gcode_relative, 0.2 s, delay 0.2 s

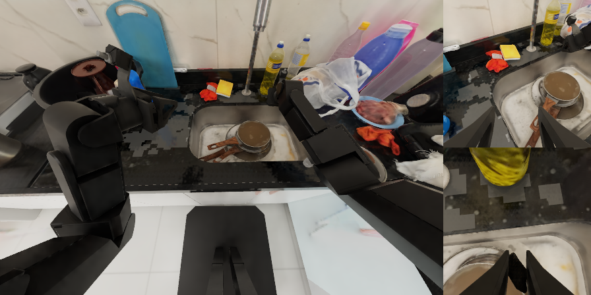R 708 -227 33, 57 -5 -82, -11 -99 -1, 17. L 480 165 232, 80 -45 -40, -49 -87 -1, 45. Base. Camera 217 23 451, 50 0 -87, -1 -100 -1

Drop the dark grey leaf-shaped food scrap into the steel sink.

T1 G91 G1 X-4.7 Y-1.1 Z-3.7 A0.5 B1.9 C-0.3 S13.6
T2 G91 G1 X0.0 Y0.0 Z0.0 A0.0 B0.0 C0.0 S45.3
